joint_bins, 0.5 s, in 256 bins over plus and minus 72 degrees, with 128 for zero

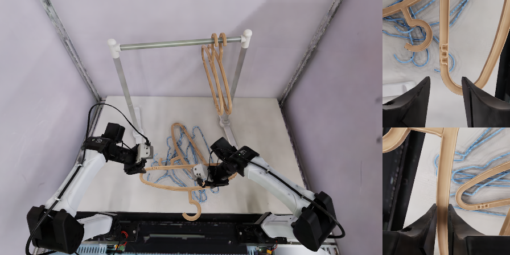R joints 40 78 62 -60 -32 -63, 161 -91 151, -17 55 -82, 96 29 0, 12. L joints -9 73 63 -65 42 70, 225 182 183, 9 -70 -71, -99 -10 -3, 40. Camera -116 -4 958, 57 0 -82, 1 -100 1

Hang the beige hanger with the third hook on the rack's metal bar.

128 128 128 128 128 128 0 124 130 124 138 125 123 122
